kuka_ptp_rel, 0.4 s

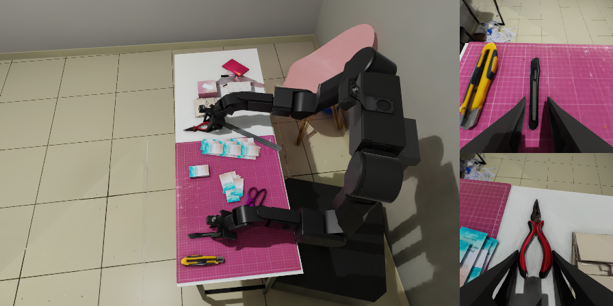R joints -29 13 11 -61 -16 21 48, 579 -204 13, 58 26 -77, 40 -91 0, 55. L joints 2 -1 6 96 0 12 -54, 437 284 23, 67 21 -71, 30 -95 1, 35. Camera 294 668 1223, 11 -52 -85, -98 -20 0

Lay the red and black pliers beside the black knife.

R: PTP_REL {A1 1.70, A2 3.14, A3 1.79, A4 -11.45, A5 -1.18, A6 6.83, A7 3.08}
R: GRIP(20.4)
L: PTP_REL {A1 -2.19, A2 -7.25, A3 -3.99, A4 11.00, A5 4.45, A6 -11.45, A7 -4.23}
L: GRIP(52.3)
